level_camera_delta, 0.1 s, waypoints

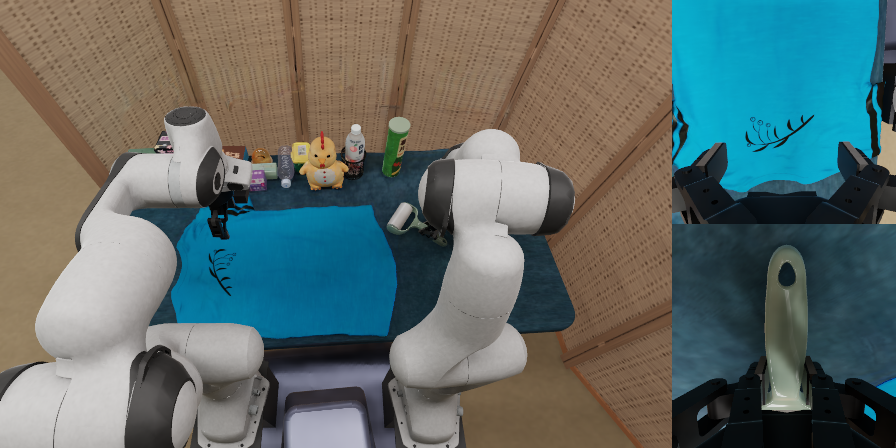R 291 1054 651, -40 88 25, -53 0 -85, 25. L -263 802 514, 0 100 -3, 1 -3 -100, 85. Camera 1094, 0 85 53, 100 0 0

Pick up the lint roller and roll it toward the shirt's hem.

R500498500500500500475
